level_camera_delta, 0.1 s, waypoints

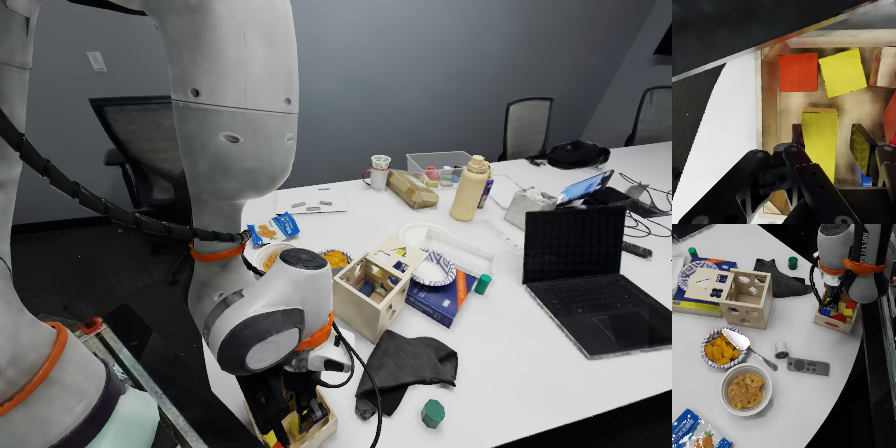R -58 595 199, -6 97 -23, -59 15 80, 40. Camera 644, 1 59 81, 100 -2 0

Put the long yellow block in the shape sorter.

R503523494500499500501
